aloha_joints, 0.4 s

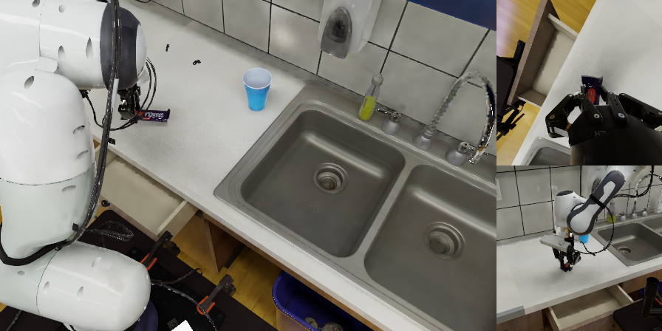R joints 20 28 21 -119 -13 144 105, 437 389 260, -3 2 -100, 85 53 -1, 42. Camera 14 -319 1098, 46 32 -83, 58 -82 0
[0.353, 0.491, 0.362, -2.077, -0.234, 2.518, 1.834, 0.48]

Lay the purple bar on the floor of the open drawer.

[0.194, 0.387, 0.561, -2.210, -0.065, 2.452, 1.426, 0.02]
